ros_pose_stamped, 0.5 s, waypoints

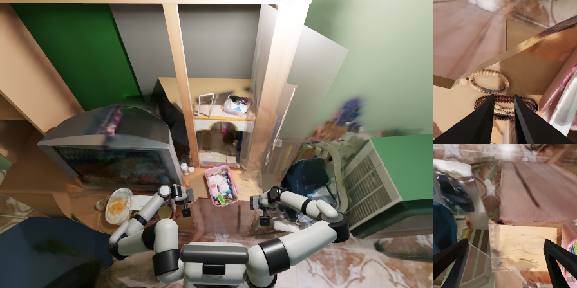R 324 -213 118, 14 2 -99, -2 100 1, 79. L 367 190 39, 12 3 -99, -27 96 -1, 21. Camera -108 -20 1325, 56 4 -83, 4 -100 -1
right_pose: {position: {x: 0.3240, y: -0.2135, z: 0.1182}, orientation: {x: -0.008, y: 0.997, z: 0.008, w: 0.072}}
right_gripper: {position: 0.0789}
left_pose: {position: {x: 0.3675, y: 0.1904, z: 0.0392}, orientation: {x: -0.135, y: 0.989, z: 0.005, w: 0.061}}
left_gripper: {position: 0.0208}

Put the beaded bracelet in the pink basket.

right_pose: {position: {x: 0.3236, y: -0.2156, z: 0.1187}, orientation: {x: -0.007, y: 0.997, z: 0.005, w: 0.074}}
right_gripper: {position: 0.0800}
left_pose: {position: {x: 0.3672, y: 0.1931, z: 0.0252}, orientation: {x: -0.134, y: 0.989, z: 0.011, w: 0.060}}
left_gripper: {position: 0.0215}
